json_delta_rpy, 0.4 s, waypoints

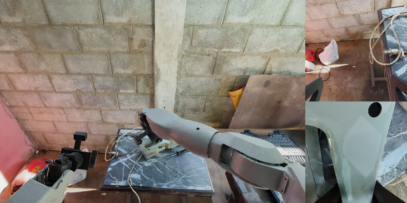R 728 54 41, 20 -16 -97, 84 54 8, 33. L 560 366 139, 76 8 -64, -3 -99 -17, 89. Base. Camera 154 60 708, 82 1 -58, 1 -100 -1

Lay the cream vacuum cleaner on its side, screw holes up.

{"right": {"position": {"x": 0.3, "y": 2.7, "z": -4.6}, "rotation": {"roll": -1.6, "pitch": 2.3, "yaw": -0.1}, "grip": 0.00}, "left": {"position": {"x": -0.1, "y": 0.1, "z": 0.0}, "rotation": {"roll": 0.1, "pitch": 0.1, "yaw": 0.0}}, "base": {"forward": -0.1, "left": 0.0, "turn_left": 0.0}}
